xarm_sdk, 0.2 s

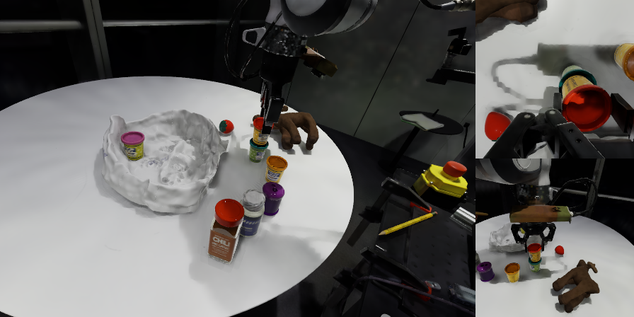R 520 15 108, -1 -1 -100, -65 76 0, 50. Camera 278 477 366, 45 -68 -58, -77 -63 14
arm.set_servo_cartesian([520.4, 15.1, 108.4, -179.9, -0.6, -139.3])
arm.set_gripper_position(513)

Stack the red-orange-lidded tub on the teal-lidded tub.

arm.set_servo_cartesian([522.6, 15.6, 109.4, -179.9, -0.6, -139.3])
arm.set_gripper_position(103)
